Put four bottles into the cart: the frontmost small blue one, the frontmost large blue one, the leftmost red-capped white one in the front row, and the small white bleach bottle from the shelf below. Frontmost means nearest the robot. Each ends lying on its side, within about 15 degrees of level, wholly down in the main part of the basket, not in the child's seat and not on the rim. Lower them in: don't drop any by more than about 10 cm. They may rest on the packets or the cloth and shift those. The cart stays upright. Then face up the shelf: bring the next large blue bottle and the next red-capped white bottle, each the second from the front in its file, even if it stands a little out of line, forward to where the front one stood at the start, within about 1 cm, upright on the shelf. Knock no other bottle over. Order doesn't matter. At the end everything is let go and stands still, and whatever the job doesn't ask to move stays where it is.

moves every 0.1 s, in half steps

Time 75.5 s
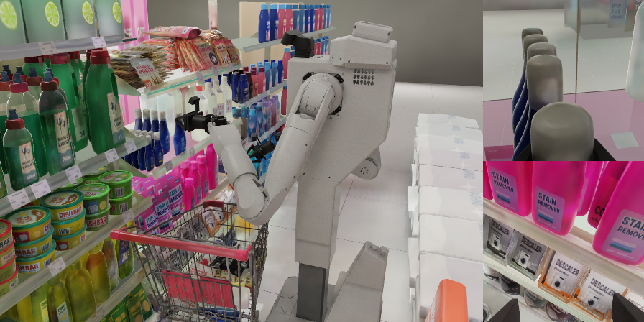C520 R506681763413548496489487598051e646673711 L434611697415502553553500585030e517659579

L503504490
L503504497
hold
hold
hold
L501502497500500500531
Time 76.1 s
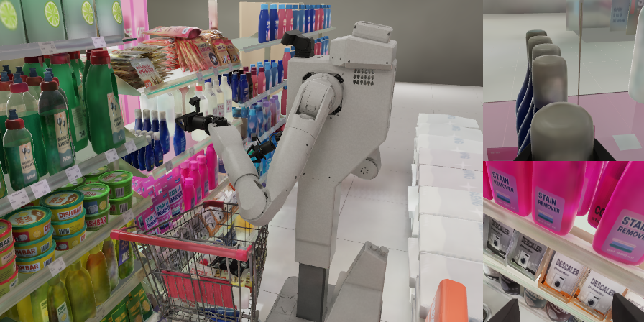C520 R506681763413548496489487598051e646673711 L434611696415500552552500585031e519660579

L501502497500500500531
L500502500500500500527
L500500500500500500508
hold
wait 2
L525498483
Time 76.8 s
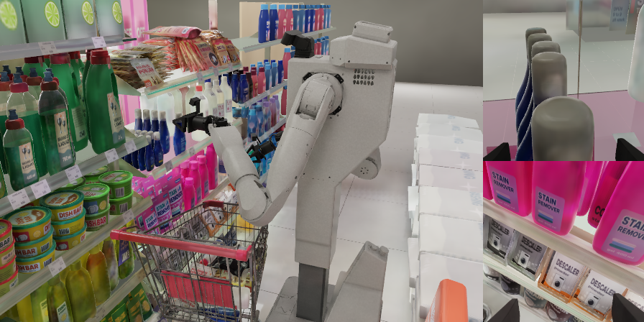C520 R506681763413548496489487598051e646673711 L435611696415500553553499585059e520660578

L550500469
L562506462
L556524464
L549526467e559504459
L532524478e547506477
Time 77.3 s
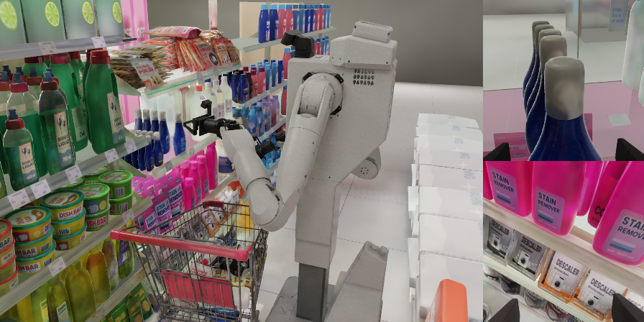C520 R506681763413548496489487598051e646673711 L446612689415500553553500585059e528659569

L525524483
L525522487
L525520487
L521522487
L515516489
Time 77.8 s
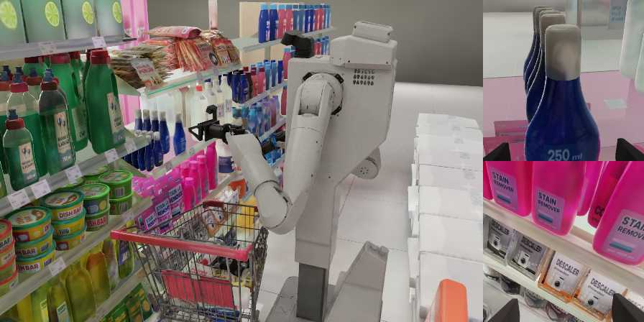C520 R506681763413548496489487598051e646673711 L452617685415501553553499585059e536659564

L511512491e525502492
L510510492e524504495
L510512492
L513512495
L511508495
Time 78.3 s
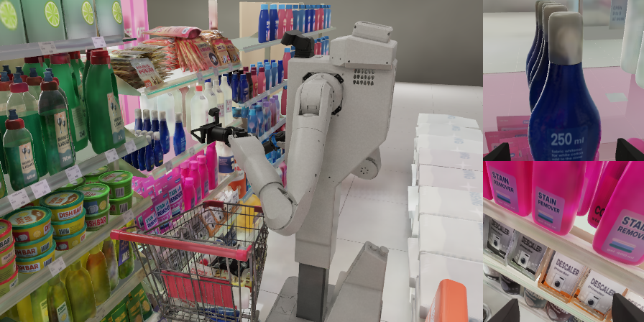C520 R506681763413548496489487598051e646673711 L454619683415501553553499585059e540659562

L507504497
hold
hold
hold
hold
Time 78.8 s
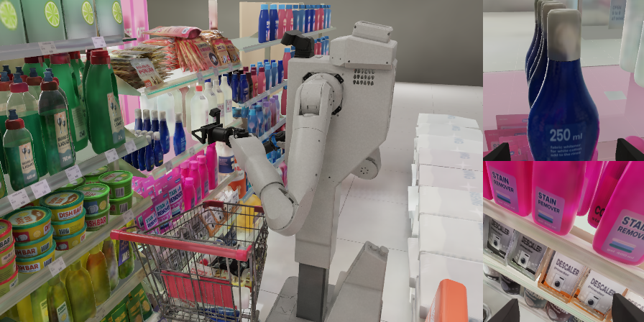C520 R506681763413548496489487598051e646673711 L455619683415501553553499585059e541659561

hold
hold
hold
hold
hold
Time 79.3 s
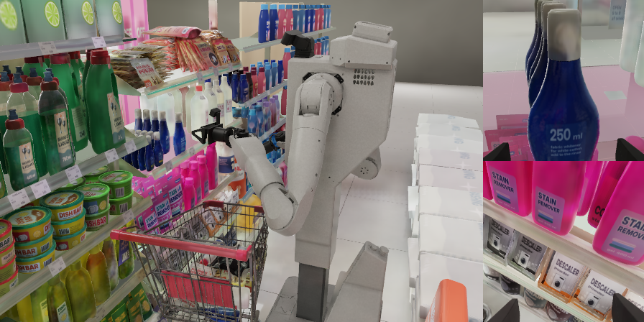C520 R506681763413548496489487598051e646673711 L455619683415501553553499585059e541659561

hold
hold
hold
hold
hold
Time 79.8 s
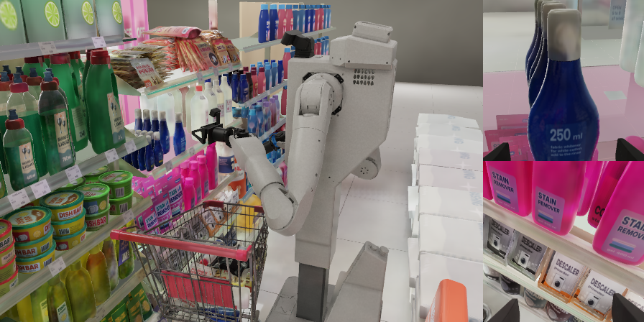C520 R506681763413548496489487598051e646673711 L455619683415501553553499585059e541659561

done
